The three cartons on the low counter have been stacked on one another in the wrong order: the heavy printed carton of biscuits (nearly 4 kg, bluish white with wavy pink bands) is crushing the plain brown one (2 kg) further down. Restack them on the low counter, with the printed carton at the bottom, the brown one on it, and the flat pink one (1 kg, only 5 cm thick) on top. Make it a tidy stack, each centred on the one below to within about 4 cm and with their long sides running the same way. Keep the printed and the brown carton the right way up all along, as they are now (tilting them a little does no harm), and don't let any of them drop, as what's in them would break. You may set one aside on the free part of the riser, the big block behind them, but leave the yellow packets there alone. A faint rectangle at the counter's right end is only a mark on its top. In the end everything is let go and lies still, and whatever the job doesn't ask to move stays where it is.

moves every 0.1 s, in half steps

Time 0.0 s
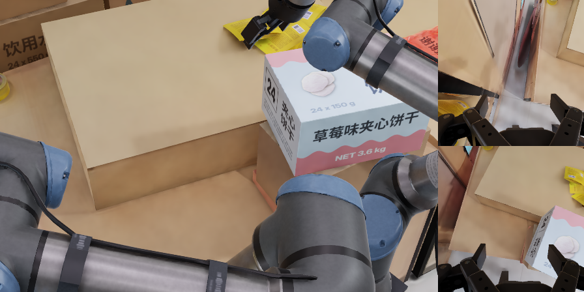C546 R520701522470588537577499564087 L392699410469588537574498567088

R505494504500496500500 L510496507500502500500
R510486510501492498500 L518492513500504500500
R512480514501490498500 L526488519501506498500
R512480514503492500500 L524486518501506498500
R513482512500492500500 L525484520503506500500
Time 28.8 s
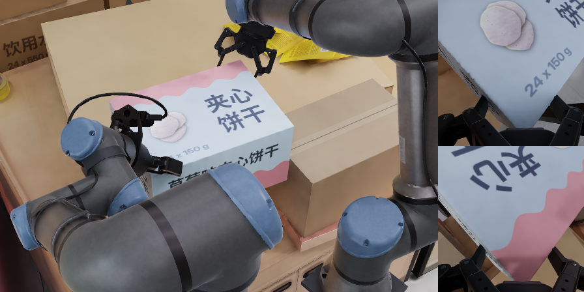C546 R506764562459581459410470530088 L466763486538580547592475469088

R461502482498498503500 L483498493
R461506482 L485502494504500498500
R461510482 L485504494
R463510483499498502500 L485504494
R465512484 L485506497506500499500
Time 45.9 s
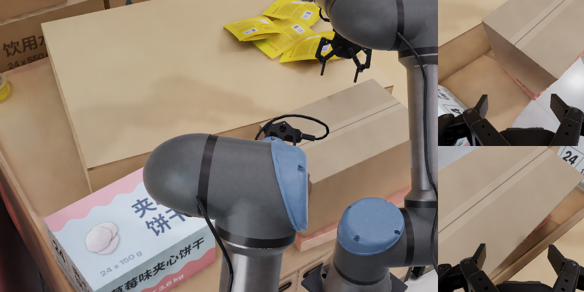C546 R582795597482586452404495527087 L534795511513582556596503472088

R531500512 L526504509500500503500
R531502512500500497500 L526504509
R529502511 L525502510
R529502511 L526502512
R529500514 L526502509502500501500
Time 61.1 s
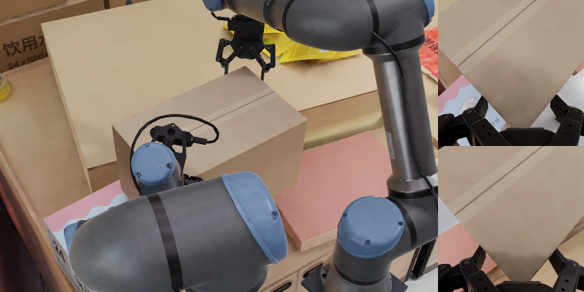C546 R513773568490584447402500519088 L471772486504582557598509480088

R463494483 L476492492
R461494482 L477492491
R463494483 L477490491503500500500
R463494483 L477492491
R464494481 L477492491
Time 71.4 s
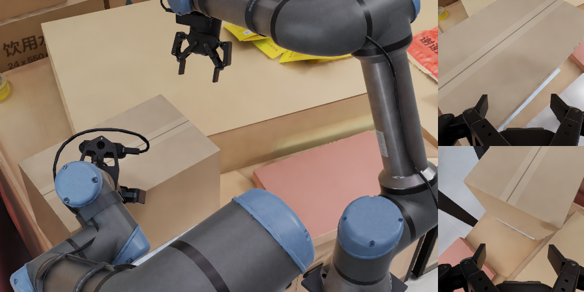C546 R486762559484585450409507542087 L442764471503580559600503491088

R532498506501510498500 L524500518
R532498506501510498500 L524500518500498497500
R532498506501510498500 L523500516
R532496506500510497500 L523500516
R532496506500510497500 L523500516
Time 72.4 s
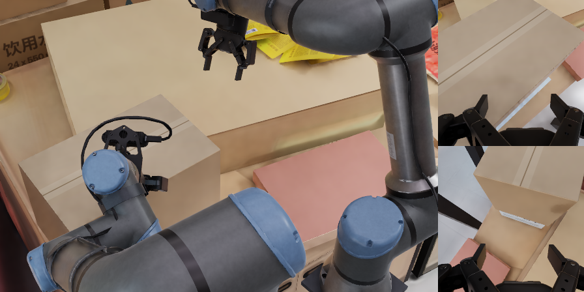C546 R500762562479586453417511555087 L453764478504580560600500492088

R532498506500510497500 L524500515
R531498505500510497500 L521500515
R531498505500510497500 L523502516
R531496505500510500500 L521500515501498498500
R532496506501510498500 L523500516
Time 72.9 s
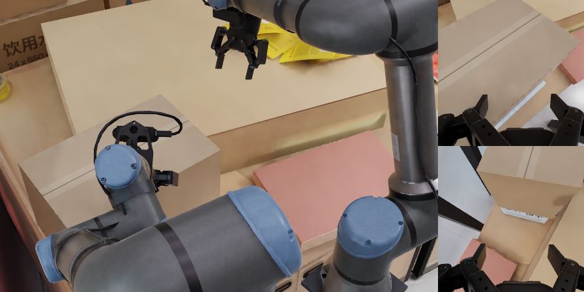C546 R507762563477586454422512561087 L459764482505580560600499494088

R532496506500510497500 L523500516
R532498506500510497500 L523500516501498498500
R532498506498510499500 L523500516
R532498506501510498500 L523500516
R531498505500510497500 L523500516500500497500
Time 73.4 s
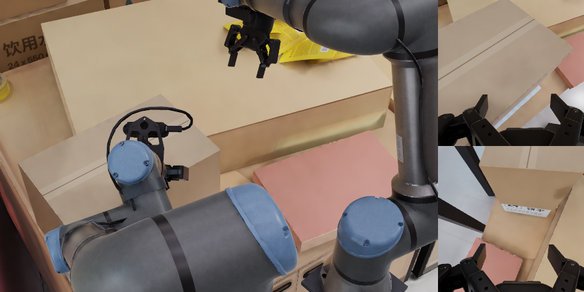C546 R514762564475586455427514567087 L464764485505579561600497495088

R531498505500510497500 L523500516
R532498506498510499500 L523502516
R534498505498510499500 L524502515501498498500
R534498505498510499500 L523500516
R534496505500510497500 L523500516
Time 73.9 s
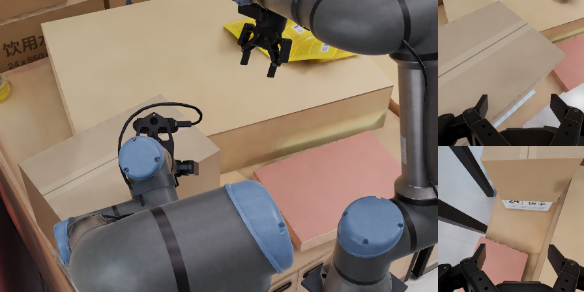C546 R522762566473586456433516572087 L469764488506579561600495495088

R532496506500510497500 L523500516501498498500
R532498506500510497500 L524502515
R531498505498510499500 L523500516
R532498504498510499500 L523500516
R531498505498510499500 L523500516500498497500
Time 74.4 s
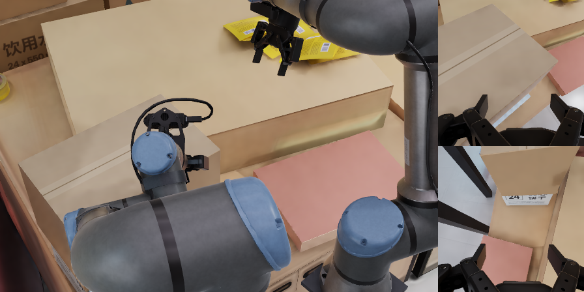C546 R529762567471586457439518577087 L475764492507578562600494496088

R534498505500510497500 L523502516
R532498506500510497500 L523500516
R534498505500510497500 L523500516
R532498506498510499500 L523500516501498498500
R532498506498510499500 L523502516
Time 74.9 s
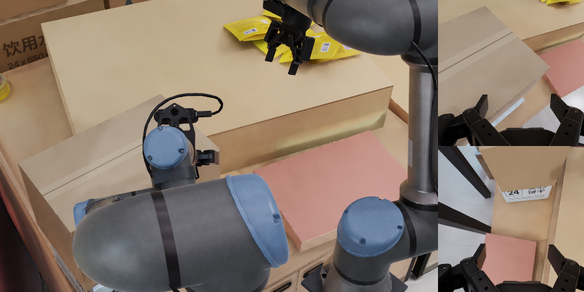C546 R536762569470586459446520581087 L480764495507578562600493497088

R531498505498510499500 L523500516
R531498505498510499500 L523500516501498498500
R531498505498510499500 L523500516
R532498506498510499500 L524502515
R532498506500510497500 L525500516
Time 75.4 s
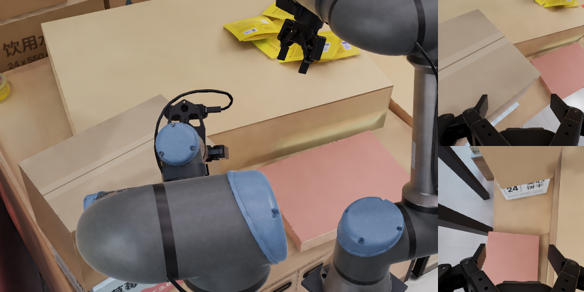C546 R543762570467586460452522585087 L485764499508577563600492498088

R532498506498510499500 L523500516501498498500
R532500506498510499500 L523500516
R532498506498510499500 L523502516
R531500505500510497500 L523502516501500498500
R531500505498510499500 L523502516
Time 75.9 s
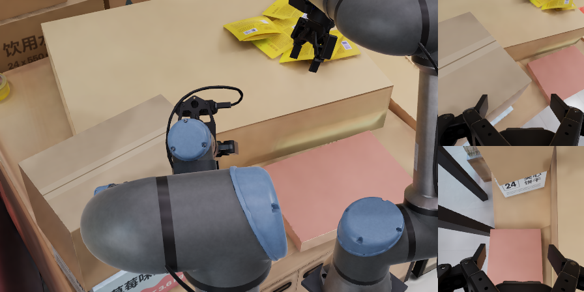C546 R551762571466586462459523588087 L490764502508577564600490499088

R531500505498510499500 L523500516501498498500
R532498506498510499500 L525500516
R532498506497510498500 L524500518500498497500
R532500506497510498500 L525502516
R532500506498510499500 L523502516501498498500
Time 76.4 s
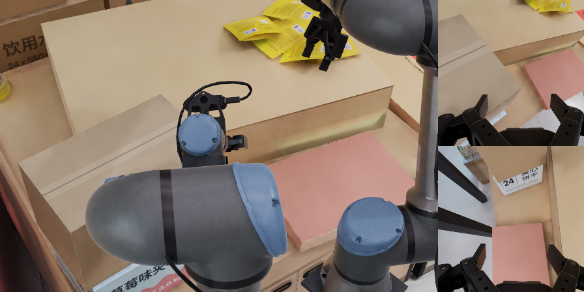C546 R558762573464585463467526591087 L496764506509576564599489500088

R532500506498510499500 L524502515
R531498508498510499500 L523500516501498498500
R530498507498510499500 L524500515
R532500506498510499500 L524502515500498497500
R532500506498510499500 L523502516
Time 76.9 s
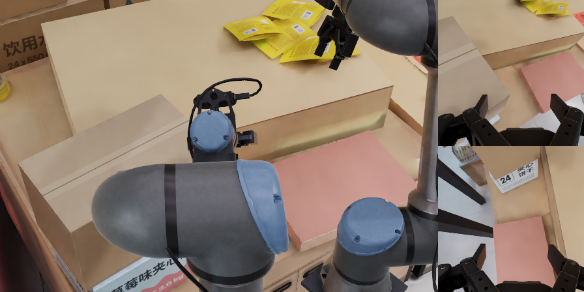C546 R565762574462585464474527593087 L501764509509576565599487501088

R532500506498510499500 L524502518501498498500
R532498506498510499500 L523502516
R532500506497510498500 L525502516501498498500
R532500506496510499500 L523502516
R531500505498510499500 L524502515501498498500
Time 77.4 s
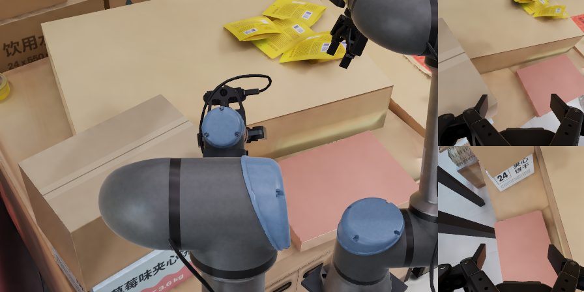C546 R572762575460585466482529594087 L507764512509575565599486502088

R531500505498510499500 L523502516
R530502507498512499500 L527504517502498497500
R532504506497512500500 L527506520
R532504506497512500500 L527508517
R531504508498510499500 L526506519
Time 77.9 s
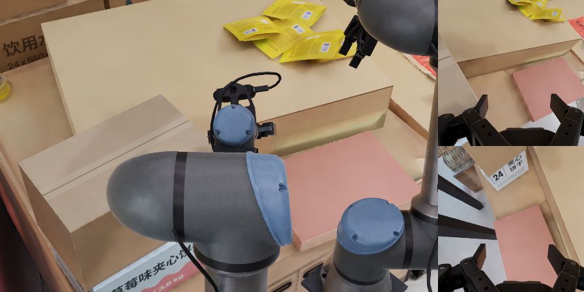C546 R579763577458585468490531595087 L512765516510574566599485502088

R532504506497510498500 L527506517501498498500
R532504506498510499500 L529506518
R531504505497510500500 L525506516
R528508506497512500500 L523512516501498498500
R525514506496512499500 L521518515
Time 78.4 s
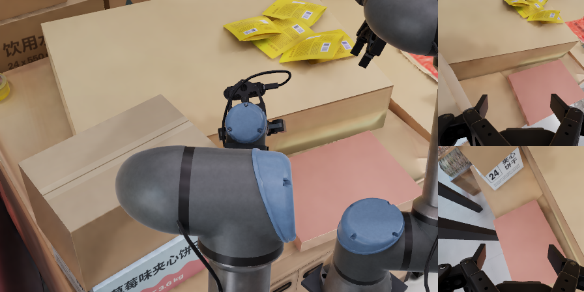C546 R586764578455584469498533594087 L518767520510574567599483503088

R525518506498512499500 L524520515502498497500
R525518506498512499500 L524518515
R528518506497512500500 L524520515
R526518504496512499500 L523520516501498498500
R528516506497512500500 L523520516
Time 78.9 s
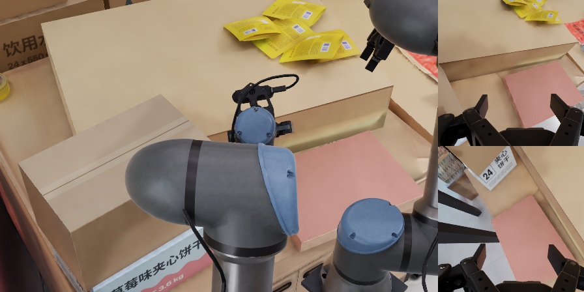C546 R592768579453584472507536593087 L523771523511573568598482504088

R519512504498510499500 L516514512
R518518503497508500500 L513518509501498498500
R515522503497508500500 L511524508
R518528503497510500500 L516530509
R516526505498512499500 L516530509501500498500
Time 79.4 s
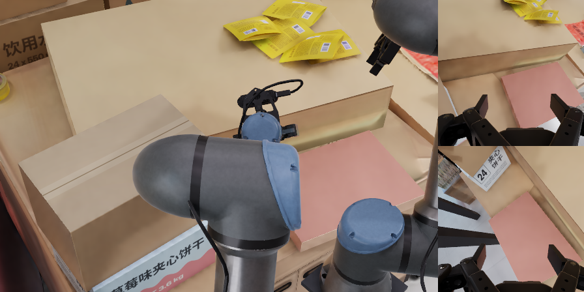C546 R596773580451583474514537592087 L526776525511572569598480505088

R516528502498512499500 L516528509
R518528503497512500500 L515530511501498498500
R518528503497512500500 L515528511
R516526505497510500500 L513528509501498498500
R515526503497510500500 L511528508
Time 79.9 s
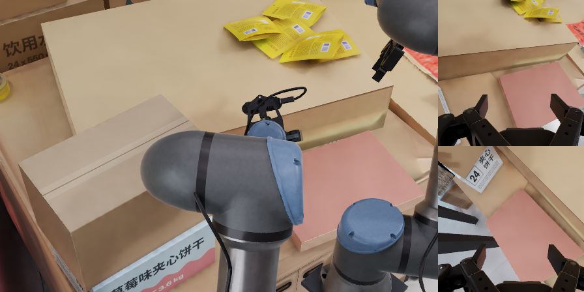C546 R600779581449583476522539589087 L529782527511571569598479505088

R513528502497510500500 L512530507502498497500
R513530502497510500500 L512530507
R513530502497510500500 L511530508
R514530501497510500500 L511530508
R514530501497510500500 L511532508501498498500
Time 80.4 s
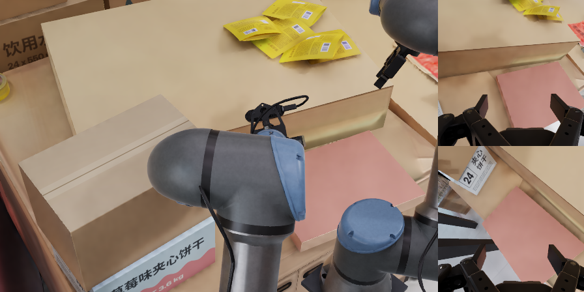C546 R603785582448582478528541587087 L532788529512570570597478506088

R513530502497510500500 L512532507
R513528502497510500500 L511530508
R513528502497510500500 L511530508
R513530502497510500500 L510530507501498498500
R513530502497510500500 L511532505
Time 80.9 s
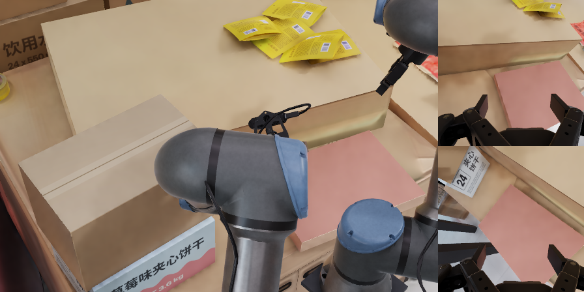C546 R606792582446582481535543583087 L534795530512569571597476507088

R513530502499512502500 L511532505
R516530502499512502500 L511532508501500498500
R515530503497510500500 L511532508
R513530502497510500500 L511532508502498497500
R513528502497510500500 L512530507
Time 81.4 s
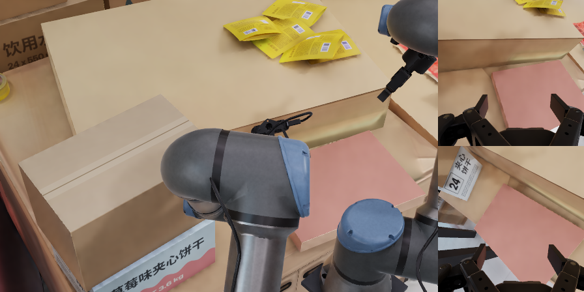C546 R609799583444581484542545579087 L537802532513568572596475507088

R513528502499510502500 L511530505
R513530502497510500500 L512530507
R515530503497510500500 L511532508501498498500
R514530501496510502500 L511532508
R513528502498510503500 L511532505
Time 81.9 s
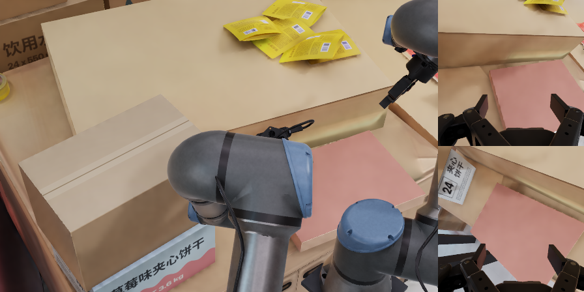C546 R612806583442580487547547575087 L539808533513568573596474508088

R514528505499510502500 L511532505503498500500
R515528503497512500500 L512532507
R514530501497510500500 L511530508
R513530502497510500500 L511530508
R513530502499510502500 L510530507501498498500
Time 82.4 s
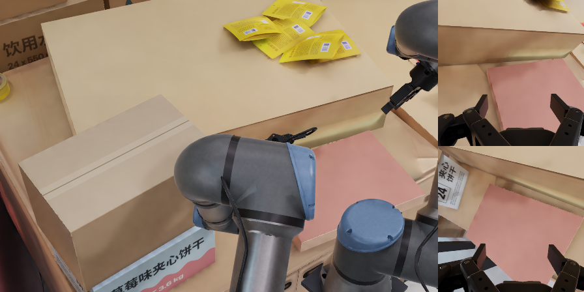C546 R615812584440580490553548570087 L541815535512567574596473508088

R513530502499512502500 L511532505
R513528502499510502500 L511532505
R513530502497510500500 L512532507
R515530503496510502500 L512532507501500498500
R515528503498512503500 L512532507
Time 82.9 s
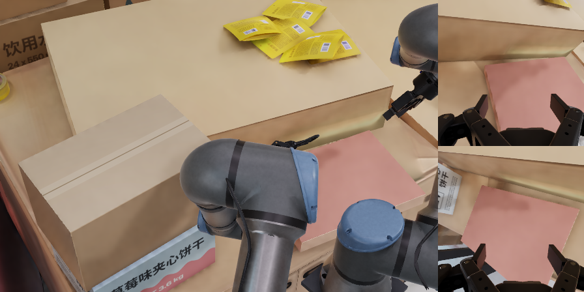C546 R618819585439579493558550564087 L544821537512566574596472509088

R515526503499510502500 L511532505502498497500
R509516501500506500500 L508520503
R507518500499506502500 L505520504
R507518500499506502500 L506518505
R510522503499508502500 L508524506
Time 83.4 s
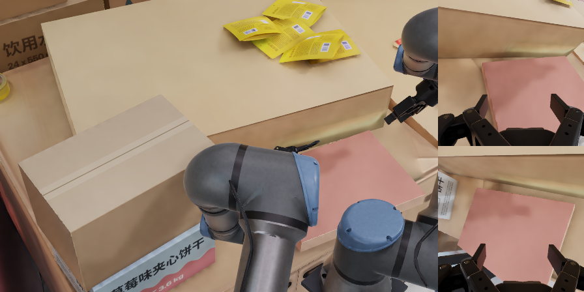C546 R620824585437578496561552560087 L545826538513565575595471509088

R510518503500506500500 L508520503
R509516501499506502500 L508520503
R507514500499506502500 L506518502501498498500
R506514502 L506518502
R508512503500504500500 L506516502
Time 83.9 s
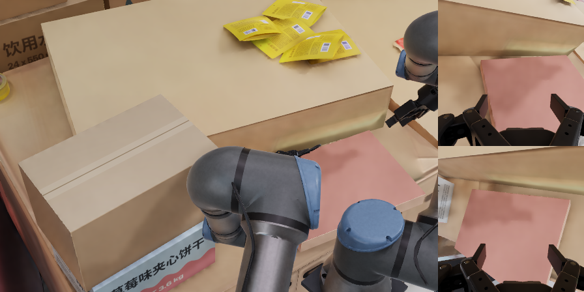C546 R622827586437577498563553557087 L547830538513565575595470510088

R506512502500504500500 L506514502
R506508502 L503512502
R504508501499504502500 L503512502
R504508501 L503510502
R504508501 L504510501
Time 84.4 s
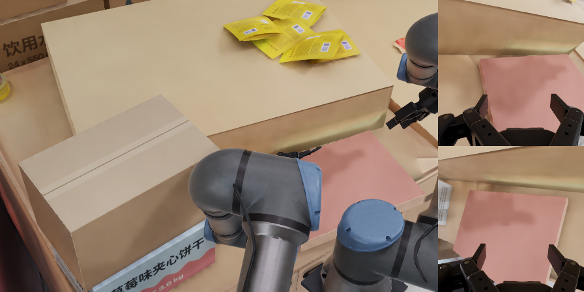C546 R623829586436577499564553555087 L547832539513565575595470510088

R504506501500502500500 L503510500
R503506500 L504510501
R504504501500504500500 L502508501
R503506500 L502508501
R503506500 L503508500503500500500
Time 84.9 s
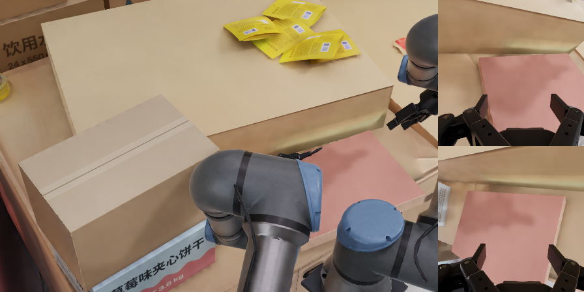C546 R624831586436577500565553554087 L548833539513564575595470510088

R501506498 L502508501
R503504500500502500500 L503508500
R504504501 L502508501
R503506500499504502500 L504508501
R502506501 L503508502
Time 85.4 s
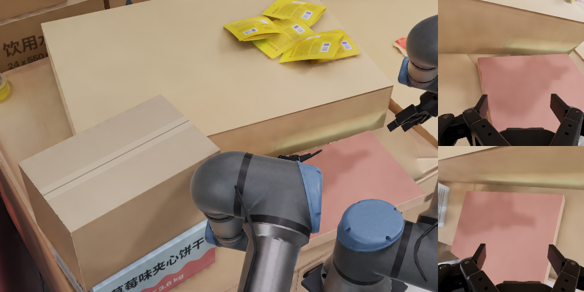C546 R624832586436577501566554553087 L548834540513563576595470509088

R503504502 L503508500
R503504502 L502510501
L501506498
L501506498
L501504498
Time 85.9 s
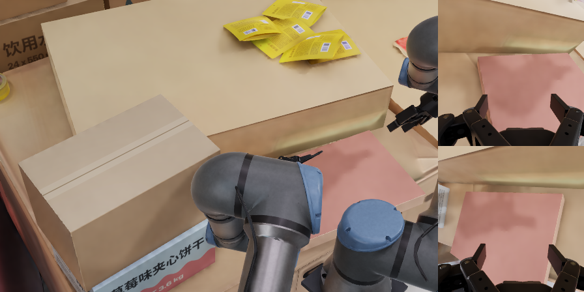C546 R625832586436577501566554553087 L548835540513564576595470509088

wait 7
R500512500 L500512500
R500524500 L500524500
R498532499 L502532501
R498532499 L502530501
R498532499 L502530501
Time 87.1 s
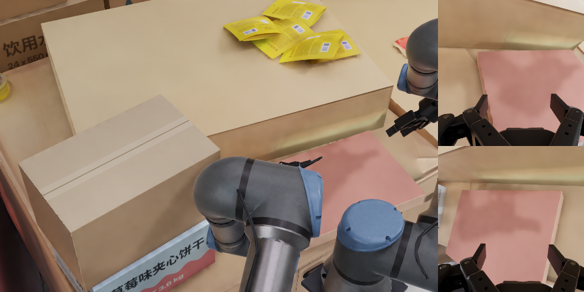C546 R625838586436577501566554553087 L549841540513564576595470509088

R498534499500502500500 L500530500
R498526499 L500526500
R500526497 L500526500
R500530497 L502528501
R500534497 L502530501
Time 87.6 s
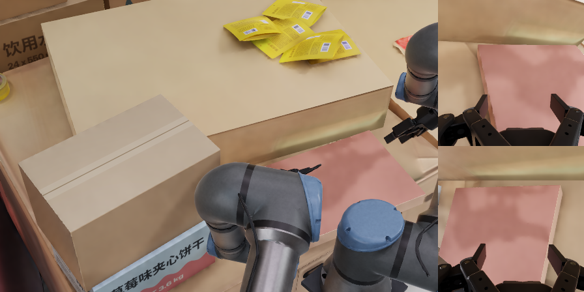C546 R624845586436577502566554552087 L549848540513564576595470509088

R498534499 L502530501
R498532499 L502530501
R498532499 L502532501
R498526499 L502526501
R498524499497500500500 L500524500
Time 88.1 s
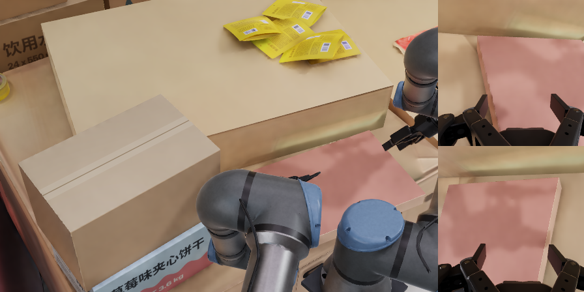C546 R624851586436577502566554552087 L549854540513564576595470509088

R497524500 L502522501
R497526500 L502524501
R497524498 L502522501
R498520499 L502520501498502499500
R497518498 L502516501
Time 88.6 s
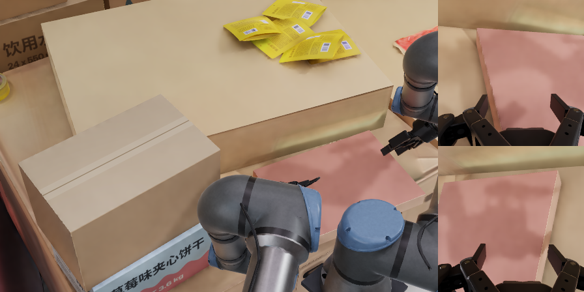C546 R624857586436577501566555552087 L550860540513564576595469509088

R497518500 L502516501
R497516500 L499514502
R497514500 L499512502
R498512499 L499510502
R498510499 L499510502
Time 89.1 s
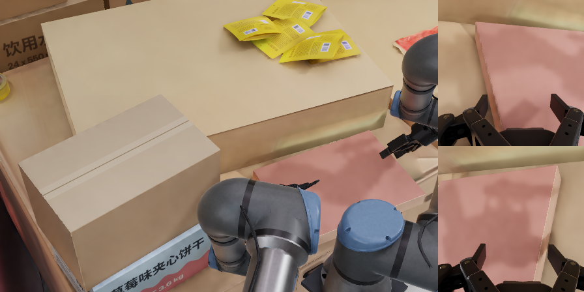C546 R624860586436577501566555552087 L550863540514564575595469509088

R498510499 L499510502
R498508499 L499508502
R497508500 L500506500
R496504499 L502502501
R494502498 L503500502
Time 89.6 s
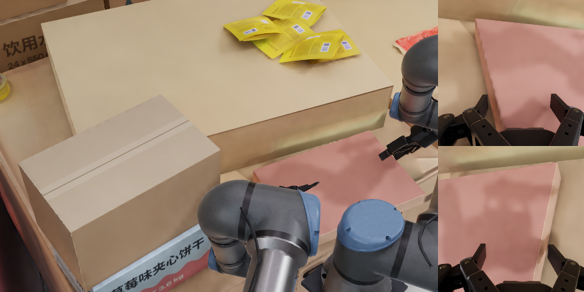C546 R624862585436577501566554552087 L550864540514564575595469509088

R494500495 L505498504
R494500498 L506498502
R494498498 L504498501
R493498500 L504498501
R494498498 L505498504
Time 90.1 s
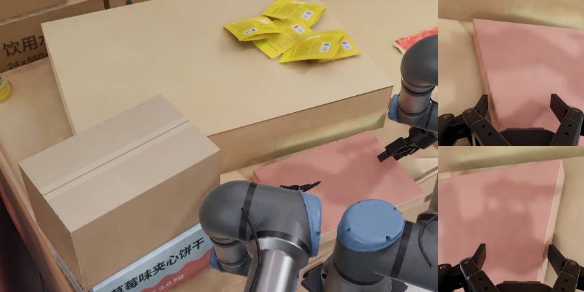C546 R622862585436577501566555551087 L551864541514564575595469509088

R494498498 L505498504
R494498498 L505498504
R494496498 L504498501
R493496500 L506498502
R491496499 L506498502
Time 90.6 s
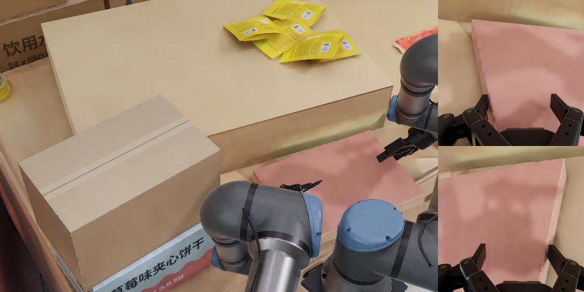C546 R622862584436577502566554552088 L552864541513564575595470509088

R493498500 L506498502
R494498498 L507498500
R494498498 L507498500
R494498498 L507498500
R494498498 L507498500
R494498498 L507498500
R494498498 L507498500
R494498498 L507498500
R494498498 L507494500502502497500
R496498499 L506492499
R496490499 L506482499
R494482498 L506474499
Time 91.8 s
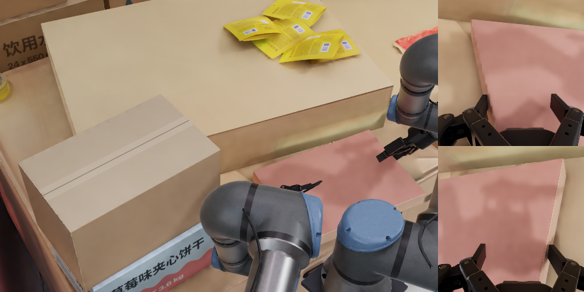C546 R622861584436577502566554552088 L552863541514564576595469509088

R494466498 L503458502
R493454500 L502448504
R487440498 L499434502
R481434496 L493426500
R473422493 L485412497
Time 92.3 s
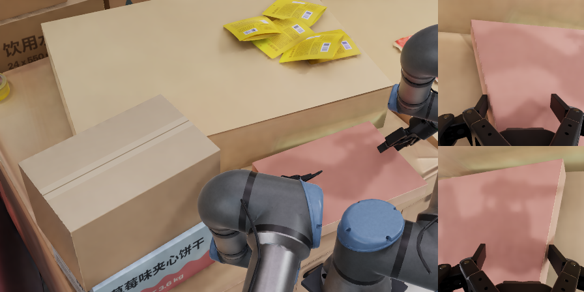C546 R620850584436577502566554552088 L551852540514564576595469509088

R470414490498498503500 L482406494
R467406491 L479400492503500500500
R467406491 L479398492
R465406490 L479398492
R467408488 L479398492
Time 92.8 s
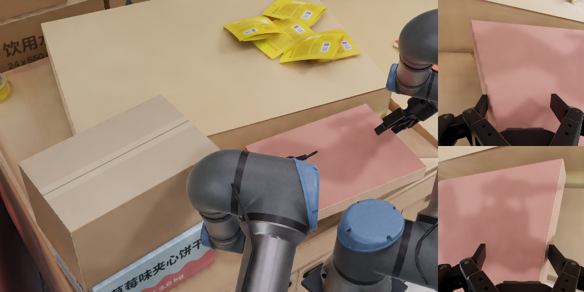C546 R614830582435576501565555552088 L545832538513564576595469510088

R465406490 L477400491501500498500
R465406490500498500500 L477398491
R465406490 L477398491
R467408488 L479400492503500500500
R467408488 L479400492
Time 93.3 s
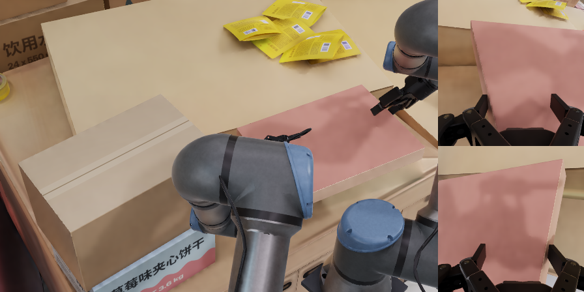C546 R608809580436577500565554553088 L539811535513564576594469510088

R464406488 L478400489
R464406488499498502500 L478398489501500498500
R464406488 L478400489
R467406488 L478400489501498498500
R465406490 L478400489
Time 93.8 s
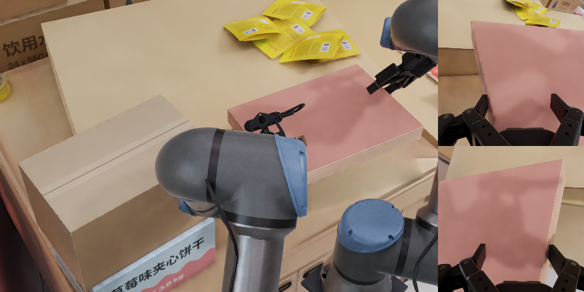C546 R601788578436577500565554553088 L533790532512564576594469512088

R467406488499498502500 L478400489
R464406488 L478400489
R464406488 L479400487
R464406488500498500500 L479400487
R462408487 L475402487503500500500
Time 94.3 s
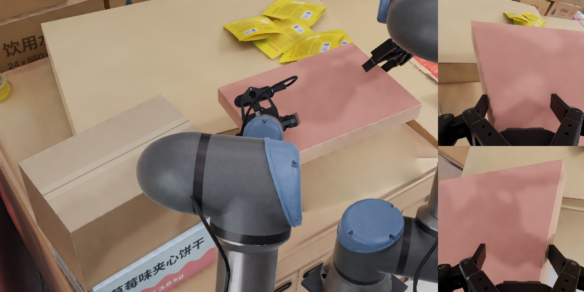C546 R594767576436577499564554554088 L526769530511564576594469513088

R458408487 L472404484
R443420480499496502500 L459416478502498501500
R430428477 L448426472
R438456480 L454452474
R453478483 L467472481
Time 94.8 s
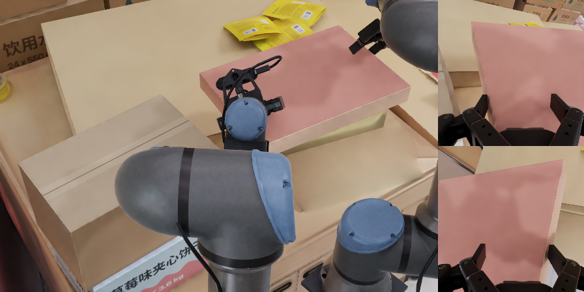C546 R583752572436577498563554555088 L516754525509564576594470514088

R465492487 L478486486501500498500
R463490486499498502500 L477486488
R463490486 L477484488
R464490488 L479486487
R465494487 L479488487
